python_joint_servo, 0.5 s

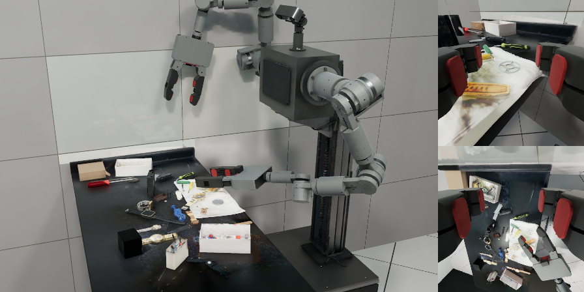R joints 79 107 64 90 -151 -73 -118, 379 -397 319, 28 2 -96, -96 -2 -28, 106. L joints -60 -90 145 -88 145 12 -122, 345 -133 29, 64 -74 -20, -76 -65 -5, 106. Camera 943 1678 870, -32 -88 -34, -94 34 0
right.servo_j([1.371, 1.871, 1.122, 1.574, -2.641, -1.266, -2.054])
right.gripper.move(0.106)
left.servo_j([-1.053, -1.573, 2.534, -1.543, 2.529, 0.210, -2.128])
left.gripper.move(0.106)

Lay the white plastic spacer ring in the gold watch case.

right.servo_j([1.370, 1.867, 1.119, 1.569, -2.644, -1.267, -2.055])
left.servo_j([-1.064, -1.564, 2.532, -1.535, 2.528, 0.210, -2.138])
